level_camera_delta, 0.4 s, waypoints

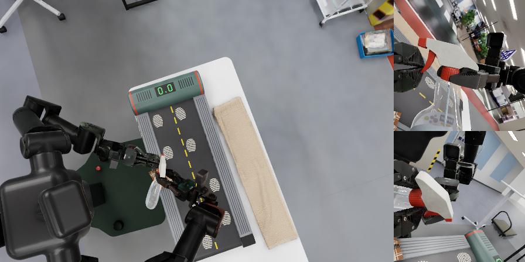R -151 1213 -28, -81 31 50, 53 75 39, 29. L -148 1253 10, 95 18 -27, -32 41 -86, 0. Camera 1477, 1 99 12, 100 -1 0

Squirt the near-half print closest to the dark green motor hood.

R497526510497497498471 L500496499499500499500
